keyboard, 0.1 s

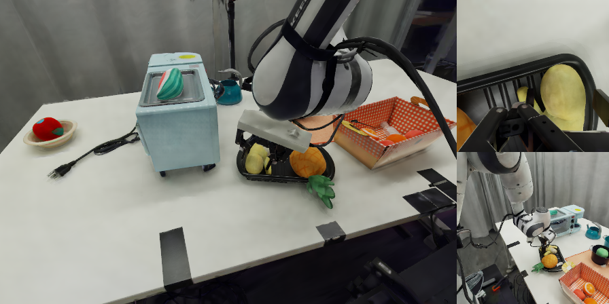R 56 387 441, -25 96 8, -91 -26 33, 66. Camera 434, -2 63 78, 100 4 0

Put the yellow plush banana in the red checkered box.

> x39
